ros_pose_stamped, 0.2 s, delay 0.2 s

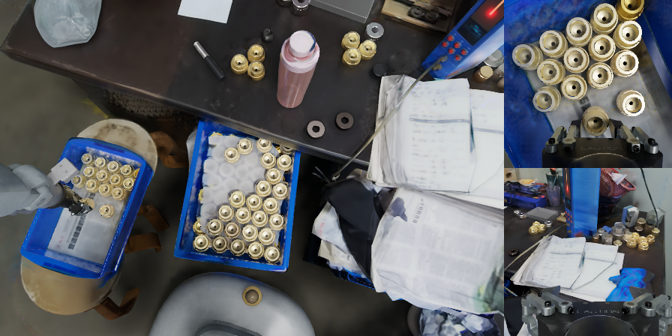R 416 -466 526, 77 27 -59, 34 -94 2, 101. L 252 549 26, 0 1 -100, -41 -91 -1, 40. Camera 270 39 1062, 22 7 -97, 30 -95 0
right_pose: {position: {x: 0.4164, y: -0.4662, z: 0.5256}, orientation: {x: -0.876, y: -0.161, z: -0.449, w: 0.069}}
right_gripper: {position: 0.1010}
left_pose: {position: {x: 0.2520, y: 0.5488, z: 0.0260}, orientation: {x: -0.978, y: 0.209, z: 0.002, w: 0.003}}
left_gripper: {position: 0.0402}

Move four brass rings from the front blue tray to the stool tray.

left_pose: {position: {x: 0.2542, y: 0.5500, z: 0.0178}, orientation: {x: -0.978, y: 0.209, z: 0.000, w: 0.003}}
left_gripper: {position: 0.0320}
